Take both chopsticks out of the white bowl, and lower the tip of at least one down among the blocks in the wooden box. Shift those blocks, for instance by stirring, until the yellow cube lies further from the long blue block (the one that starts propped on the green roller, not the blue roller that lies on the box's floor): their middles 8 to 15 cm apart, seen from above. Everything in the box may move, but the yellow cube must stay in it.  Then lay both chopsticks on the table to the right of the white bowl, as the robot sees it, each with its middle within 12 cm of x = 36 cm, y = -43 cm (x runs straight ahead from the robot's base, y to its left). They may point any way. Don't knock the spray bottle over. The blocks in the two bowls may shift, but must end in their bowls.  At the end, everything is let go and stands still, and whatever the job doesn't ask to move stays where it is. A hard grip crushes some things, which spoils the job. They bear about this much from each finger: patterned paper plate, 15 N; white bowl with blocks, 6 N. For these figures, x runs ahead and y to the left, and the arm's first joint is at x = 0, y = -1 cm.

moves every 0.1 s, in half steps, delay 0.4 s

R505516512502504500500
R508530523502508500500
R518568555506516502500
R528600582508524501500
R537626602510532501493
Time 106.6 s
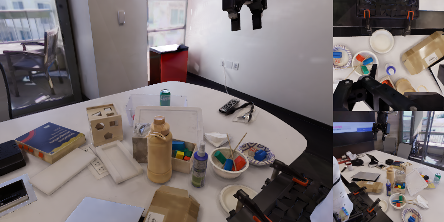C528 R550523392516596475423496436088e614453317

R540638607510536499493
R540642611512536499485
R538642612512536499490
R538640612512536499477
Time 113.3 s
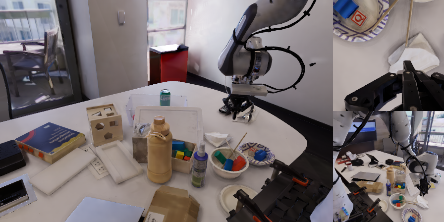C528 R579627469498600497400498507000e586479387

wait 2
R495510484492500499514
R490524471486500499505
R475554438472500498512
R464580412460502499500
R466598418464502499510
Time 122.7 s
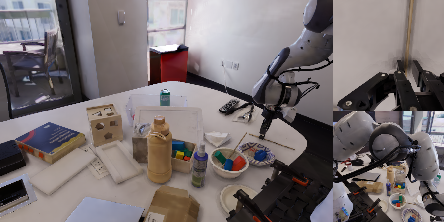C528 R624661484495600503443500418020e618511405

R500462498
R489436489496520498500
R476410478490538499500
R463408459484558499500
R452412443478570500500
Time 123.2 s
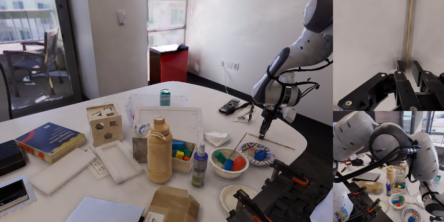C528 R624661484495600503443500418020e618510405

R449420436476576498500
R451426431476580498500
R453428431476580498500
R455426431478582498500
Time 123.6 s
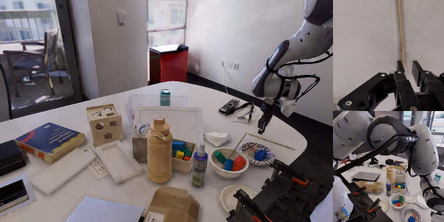C528 R621653484496600501430498429020e615505404

R457424431478582498500
R455422431478582498500
R455420431476584498500
R453420431476584500500
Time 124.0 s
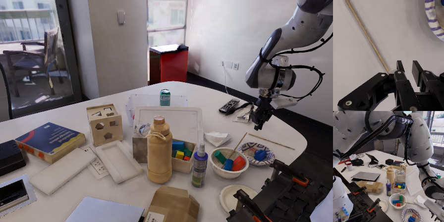C528 R613645478495600493409493460020e607497401

R451422431478584500500
R451422431478582500500
R449424432478582500500
R447424432478582500500
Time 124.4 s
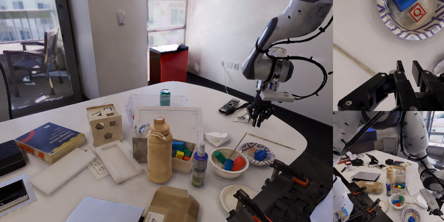C528 R606636471492598485400492503020e601489397

R451430435480576499500
R455434439480568501500
R464446446484554501500
R473456456488542501500
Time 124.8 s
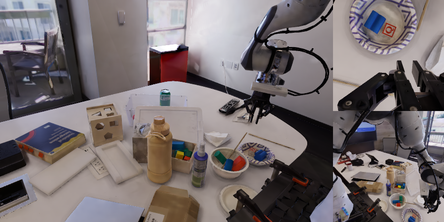C528 R600628466486597481407494537020e598483392

R481468463490528503500
R488474469492518503500
R490480473494512502500
R490480477496510502500
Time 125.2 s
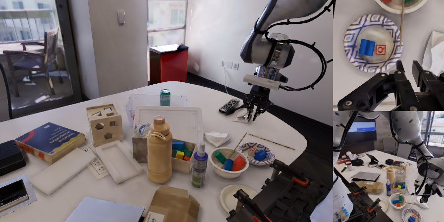C528 R595622461481596479422499563020e596478388

R490480477496510502500
R488480479496508504500
R491482481496506502500
R493486488
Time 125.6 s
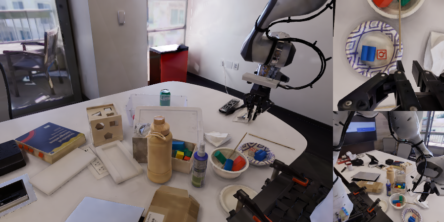C528 R594621460481596478426500567020e596476386

R498492494
hold
hold
R502504502
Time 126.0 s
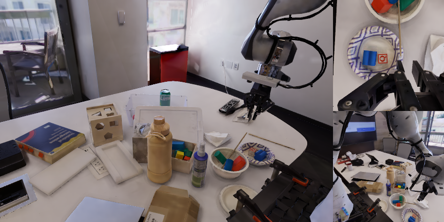C528 R593618457479595478428500570020e595475385

R502504502
R500504504
R500504504
R500504504
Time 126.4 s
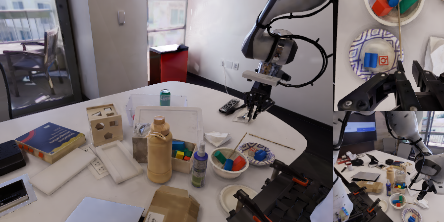C528 R593618456479595477429501570020e595474384

R500504504
R500504504
R500504504
R500504504
R500504504
R500504504
R500504504
R500502504
R500500504
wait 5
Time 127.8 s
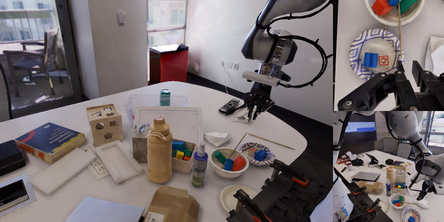C528 R593618457479595477429501570020e595475385

R498516496
R494530494
R485562489
R479588485502500502500
R479596485
R483596485
R489576489
R492556495
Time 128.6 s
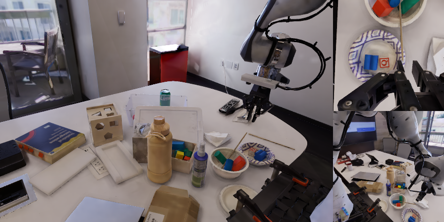C528 R592622455479595476429502570020e594476386

R494538500
R494528504
R499516508
R501510508
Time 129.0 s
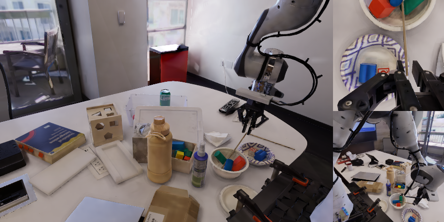C528 R589636452479595475429502570020e592483392

R503504508
R503502508
R501502508
R501502508
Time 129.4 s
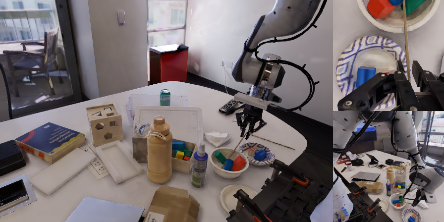C528 R588640451479595475429503570020e592485393

R502502504
hold
R502500498500500502481
R500500498500500500481
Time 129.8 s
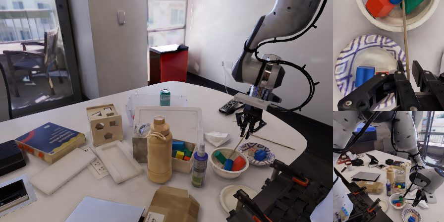C528 R588640452479595476429502570020e592486394

R502484502500500500485
R506468506500500500495
R511426515500502498495
R516384525502502496495
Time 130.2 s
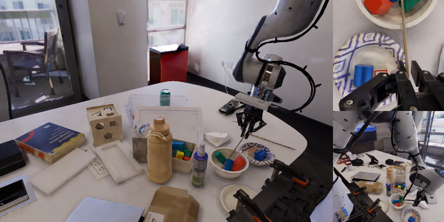C528 R588640453478595478429500570006e593485394

R489352513503506490495
R458334497507512481495
R412346474512520471495
R380364455515524463495
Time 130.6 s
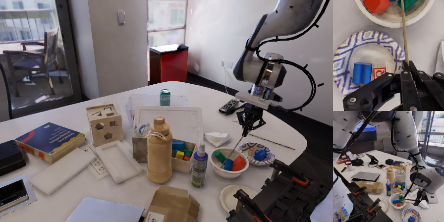C528 R589637455478595479429499570005e593484392

R362392450523530454495
R364416454527534452496
R407446463521528464496
R412460472525530462495
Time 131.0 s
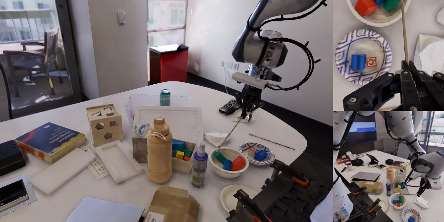C528 R580615459486598487434500575005e589472380

R417466486529534458495
R413472492531534456495
R401476495529532458495
R426484501521526464495
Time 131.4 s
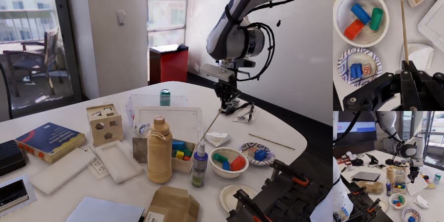C528 R559605454506600499444504583005e578465367

R457488513518522471495
R492490523512516477495
R514490523509512483495
R519486519505508488495
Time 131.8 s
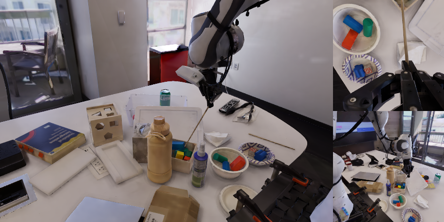C528 R545603451521597510454501589005e571466361

R519484513505506488495
R515484509503504490495
R512484505503504490495
R508488503503504492495
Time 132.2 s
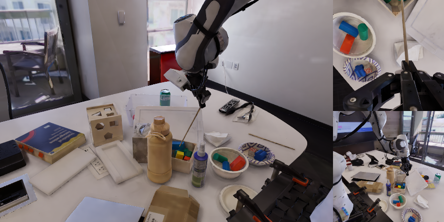C528 R539603452528595513460500591005e564469360

R504492502502502494495
hold
hold
hold
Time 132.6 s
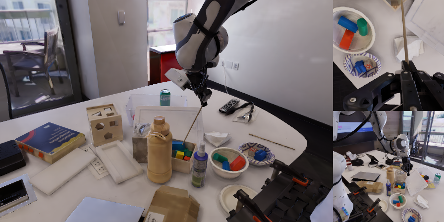C528 R541602453531594513461500592005e564469360

hold
hold
hold
hold
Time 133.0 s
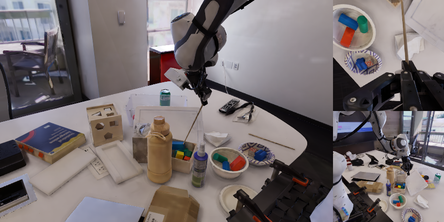C528 R541601453534593514462500592005e563469360

R498506502
R496512504
R496512504
R496516506
R495518508
R493520509
R493522509
R492524507
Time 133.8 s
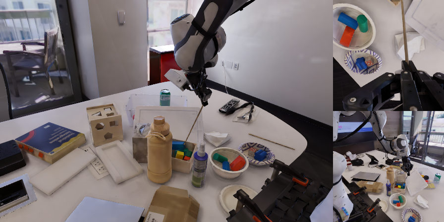C528 R542602454535593514462501592005e562470360

R490526505500502506495
R490528505501502508495
R488528505501502508495
R488528503501502508495
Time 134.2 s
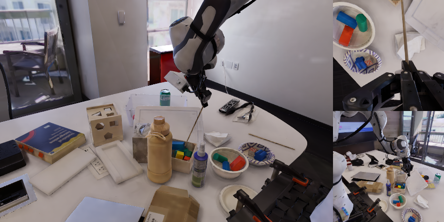C528 R542604454536592514461501592005e561471361

R488528501499502508495
R488530499499502508495
R488528499499502510495
R488522497501502510495
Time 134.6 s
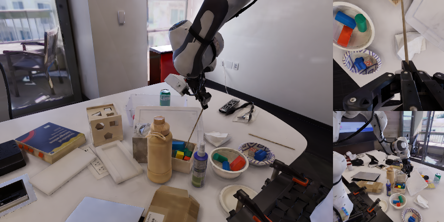C528 R543606455537592514461501592005e560473362

R487518493501502510495
R489514493499502510495
R489512493499502510495
R491510493499502508495
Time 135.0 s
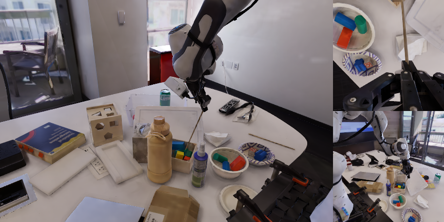C528 R542609454537592514461502592005e559474362

R491510493499502508495
R491510493499502508495
R491510493499502508495
R494510494499502508495
R498506496500500506495
R500504496
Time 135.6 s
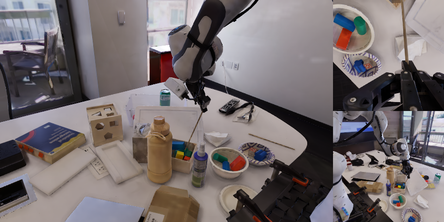C528 R542609454537592514461501592005e558474362

hold
R500500500500500500495
hold
hold
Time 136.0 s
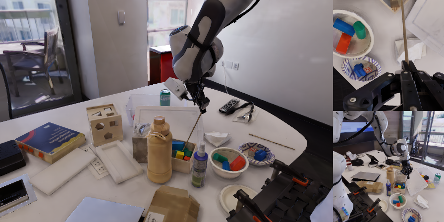C528 R541610454534593514462500593005e559474363

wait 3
R500498498
R497496492
R493498486
R491498483
R493498480
R492498478
R492496477
